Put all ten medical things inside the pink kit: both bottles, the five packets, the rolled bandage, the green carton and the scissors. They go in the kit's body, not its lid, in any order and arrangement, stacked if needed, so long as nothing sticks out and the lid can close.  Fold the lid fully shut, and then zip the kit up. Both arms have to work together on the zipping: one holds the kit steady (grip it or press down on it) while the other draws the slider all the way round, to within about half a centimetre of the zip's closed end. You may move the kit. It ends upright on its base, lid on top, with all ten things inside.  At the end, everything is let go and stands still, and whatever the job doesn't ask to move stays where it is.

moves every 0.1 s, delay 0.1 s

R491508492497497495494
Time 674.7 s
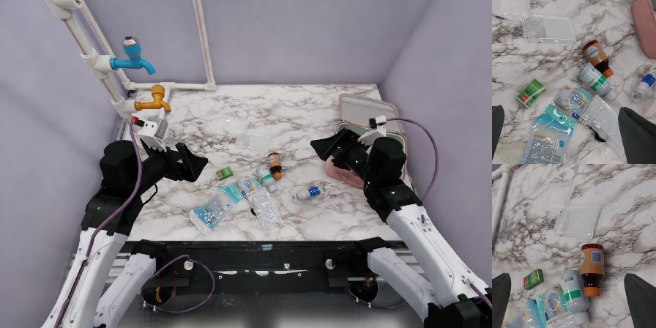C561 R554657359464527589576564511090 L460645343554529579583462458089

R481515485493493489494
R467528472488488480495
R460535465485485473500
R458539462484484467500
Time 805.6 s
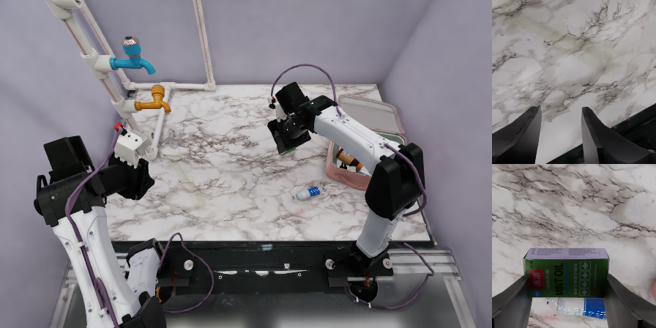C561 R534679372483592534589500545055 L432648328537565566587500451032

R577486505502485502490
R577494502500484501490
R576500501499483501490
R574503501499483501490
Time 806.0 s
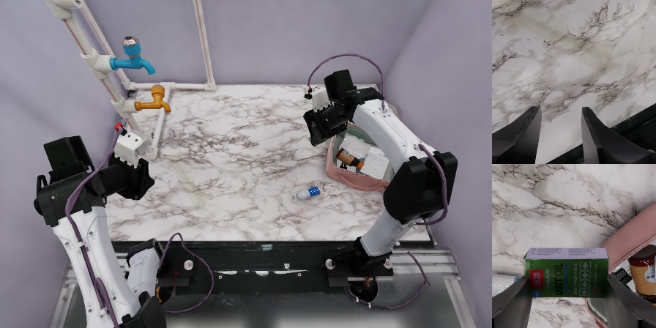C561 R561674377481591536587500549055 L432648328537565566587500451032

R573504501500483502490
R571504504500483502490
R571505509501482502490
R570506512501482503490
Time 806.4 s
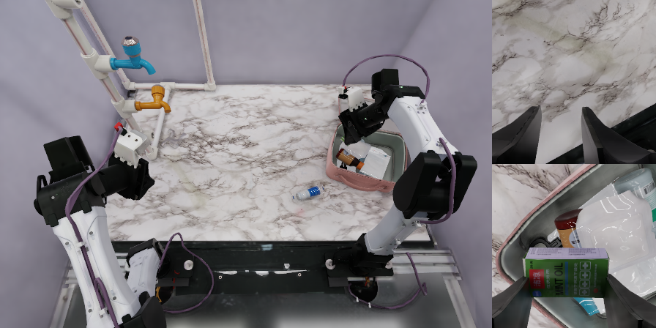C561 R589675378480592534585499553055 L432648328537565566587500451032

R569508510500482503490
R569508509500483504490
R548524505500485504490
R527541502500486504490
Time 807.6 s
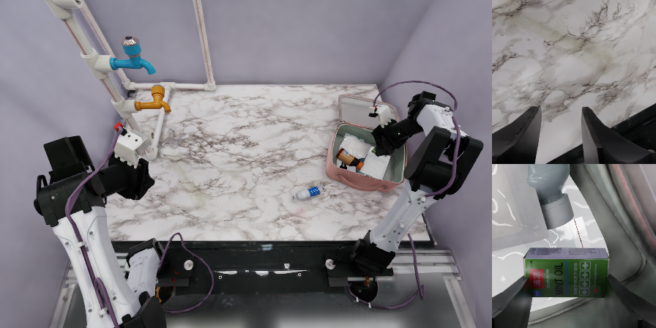C561 R623699382476593529577500564055 L432648328537565566587500451032

R490507502502496505511
R489507500501496505500
R490507500501496504500
R492506499500497503500
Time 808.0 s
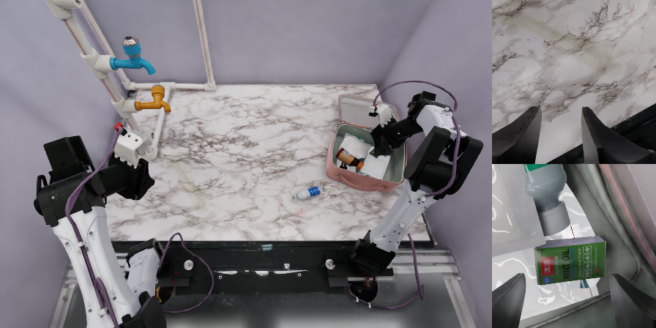C561 R622699383474591531576500565066 L432648328537565566587500451032

R495504500
R497501501
hold
hold
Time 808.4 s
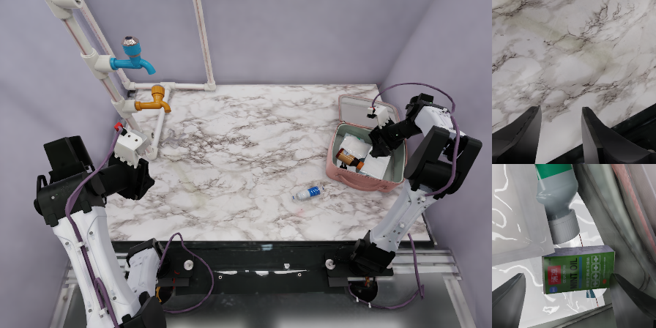C561 R620700383471591530574501567066 L432648328537565566587500451032

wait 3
R501483499
R501465499
R499441498
R497420497501499499500
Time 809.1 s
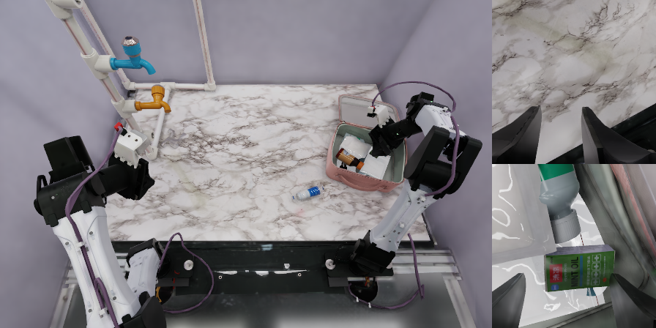C561 R620697383470591530574502567066 L432648328537565566587500451032

R473431480500488499500
R448448460498478500500
R425469442497468500500
R417478438497463501500
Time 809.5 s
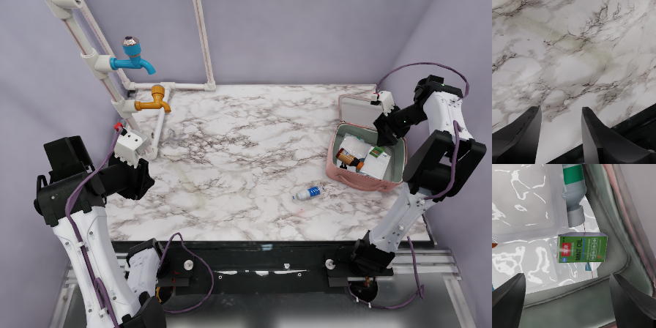C561 R613682381469591528566500575066 L432648328537565566587500451032

R420485442500462500500
R424490446502462500500
R427499447502463500487
R428505448502463501487
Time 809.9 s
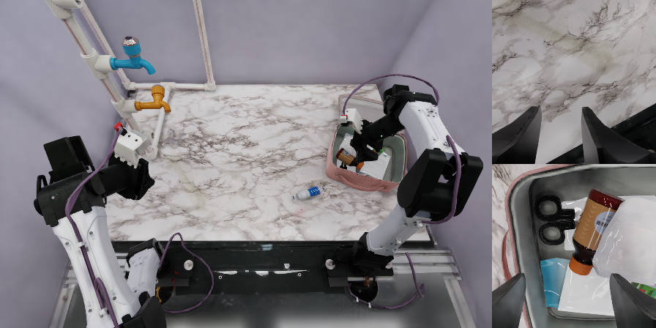C561 R587680365460591511532502595065 L432648328537565566587500451032

R430511450502464501490
R431516454503465501500
R438526462504470501500
R446534469505474502500
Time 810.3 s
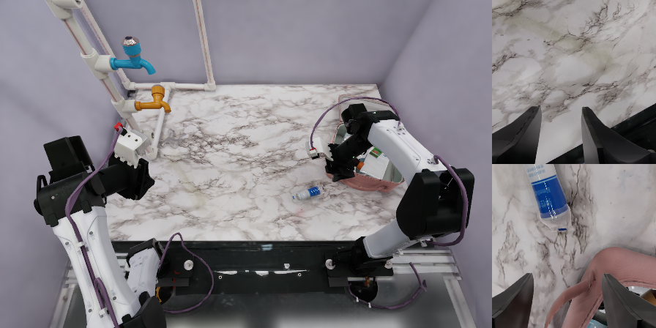C561 R563686348459591492492505600054 L432648328537565566587500451032

R467537484505484502500
R483536498506492502500
R493521509506498502500
R497511511505501502500
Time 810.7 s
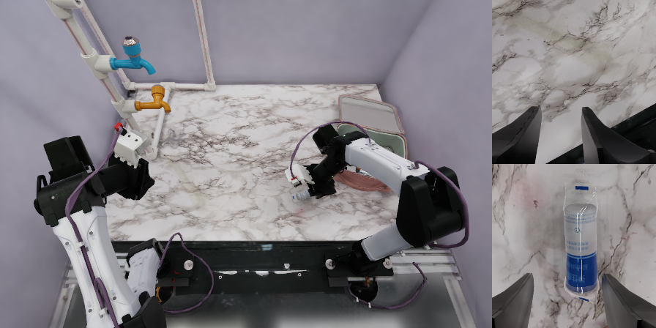C561 R551698340461591485473505596054 L432648328537565566587500451032

R499503509503501501500
R500499505
R502499502
R502499500
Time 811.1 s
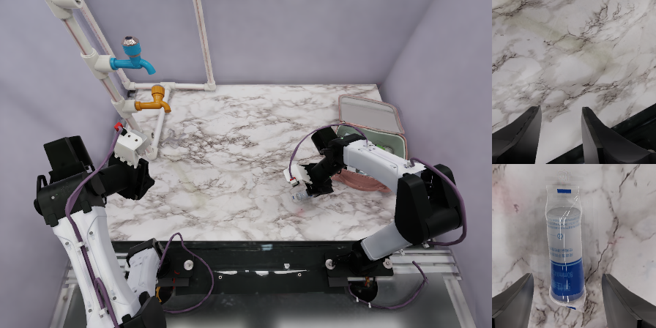C561 R551700342460591488473501596054 L432648328537565566587500451032

R502499500
hold
R502507500500499500500
R504515499
R504521499
R503525500
R500522503
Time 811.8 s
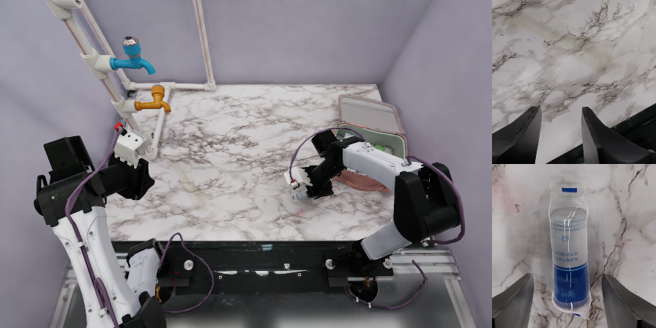C561 R552704341460591487472502596054 L432648328537565566587500451032

R499520505
R499513505
R499508504
R500503503
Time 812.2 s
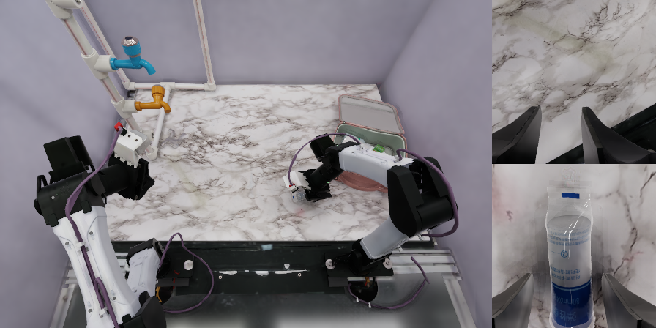C561 R552709341460591487472502596054 L432648328537565566587500451032

R500502502
R500502501501499500460
R501502500500499500460
R501501500500499500460
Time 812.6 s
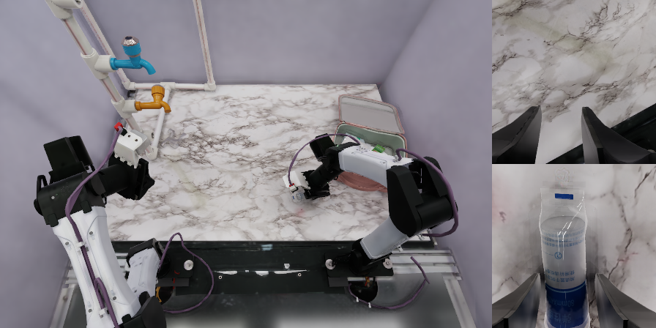C561 R551710342460591488472500596032 L432648328537565566587500451032

R501501499500500500479
R500501499500500500480
R500501499500500500480
hold
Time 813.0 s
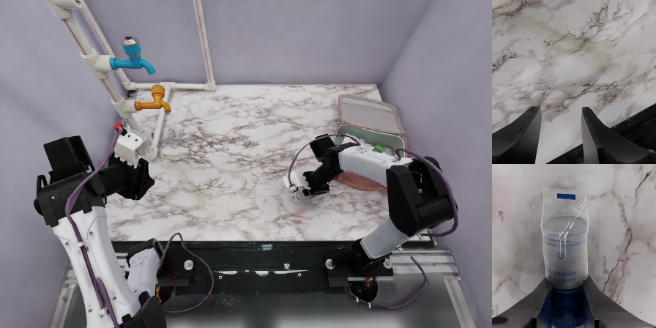C561 R551710342460591488471500596021 L432648328537565566587500451032

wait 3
R500487499
R500474499
R500457499
R500440501
R499439503
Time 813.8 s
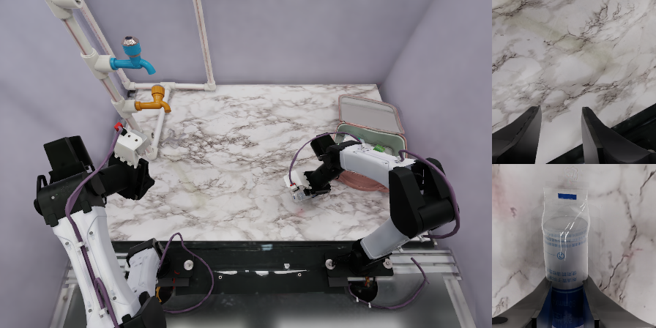C561 R552706342460591486471502596021 L432648328537565566587500451032

R500446499
R502467493
R503481491497500499490
R502488493
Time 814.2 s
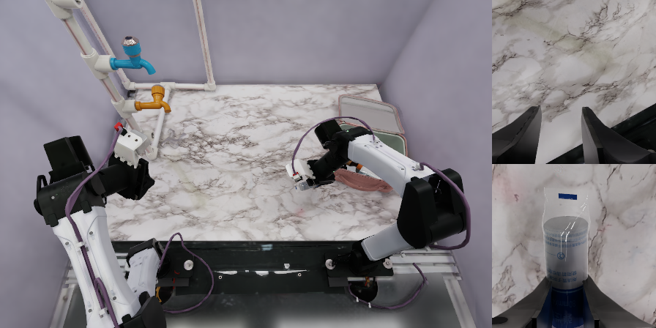C561 R551693343460591488471499596021 L432648328537565566587500451032

R501489497
R500489500
R499488501
R499489502
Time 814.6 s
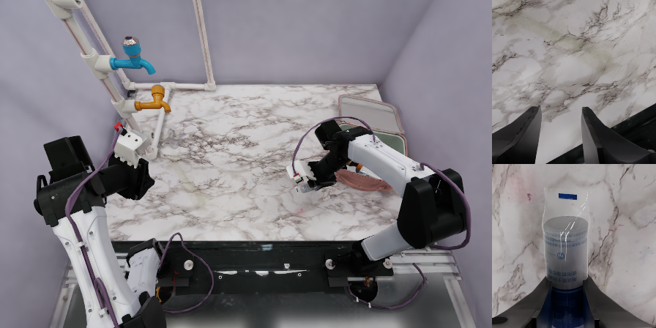C561 R552693341461591486471502596021 L432648328537565566587500451032

R499491503
R499495502
hold
hold
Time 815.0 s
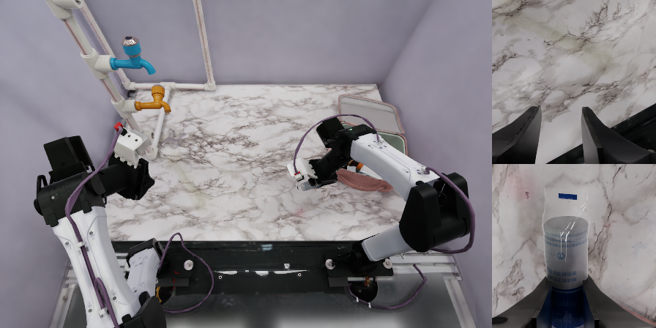C561 R552690342460591488471500596021 L432648328537565566587500451032

hold
R509492504499510500490
R518483508499519500490
R533470514500534500490
R542460517500545500490
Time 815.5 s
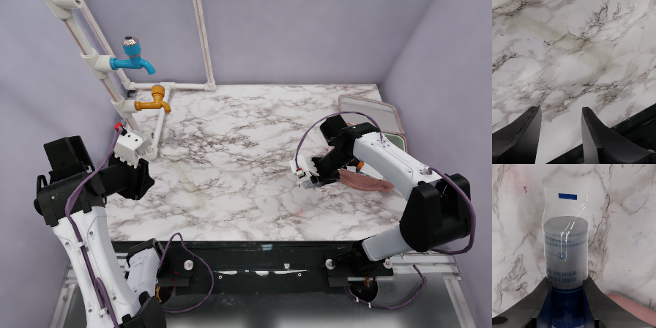C561 R555687344459591491480500598021 L432648328537565566587500451032

R547462517499552500490
R549469516498554500490
R550484515496556500490
R551494516495556499490
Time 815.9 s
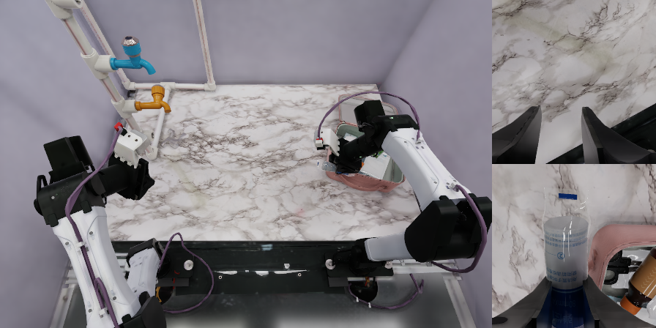C561 R569675350458590514528498596021 L432648328537565566587500451032

R553500519497557499490
R554501524499558498490
R555502529502559497490
R556503531502559497490
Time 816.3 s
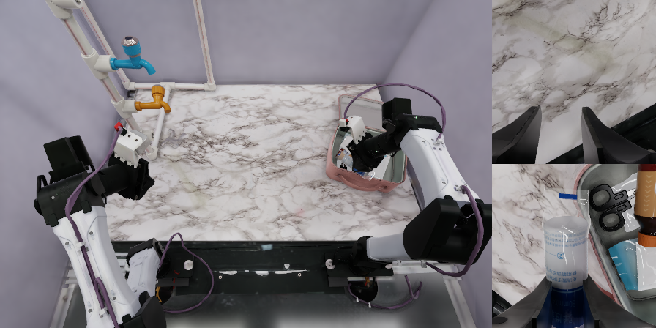C561 R584675351469591527573505568021 L432648328537565566587500451032

R557505533503559497490
R560506534502560497490
R561506535502560496490
R562505535503561496490
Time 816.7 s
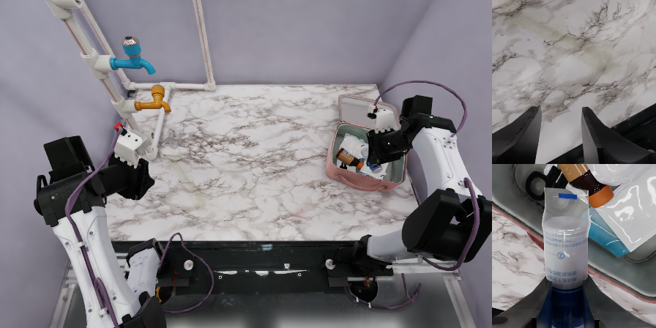C561 R599676356488592537598505520021 L432648328537565566587500451032

R561506533504559495490
R560509531504557495490
R549525525503545494490
R539541522503535494490
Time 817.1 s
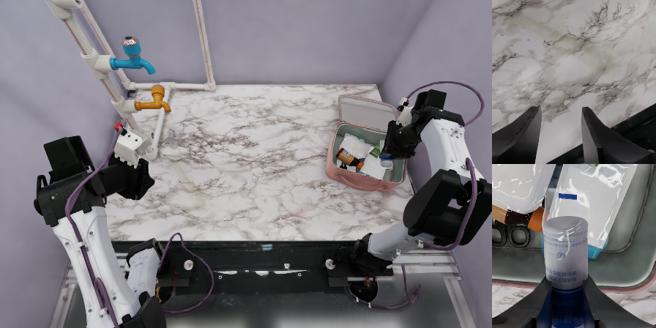C561 R612678362508593536595504469021 L432648328537565566587500451032

R526554516503522494490
R518562511503514495490
R516555509503509495490
R516544512504507494490
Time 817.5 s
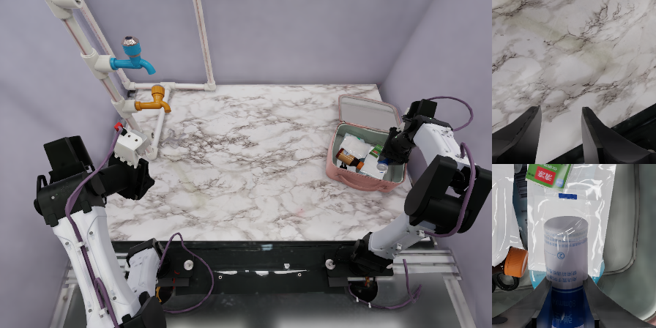C561 R616692363514594532587503451021 L432648328537565566587500451032

R517526513505505493490
R516515512505505493490
R514509508504504493514
R513509505503504494513
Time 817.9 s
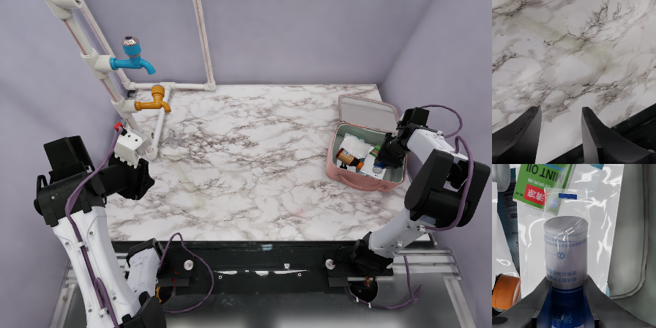C561 R617698365516593534586504450022 L432648328537565566587500451032

R511510502501504494512
R511509501501504495500
R510508501500504496500
R508505502501503497500
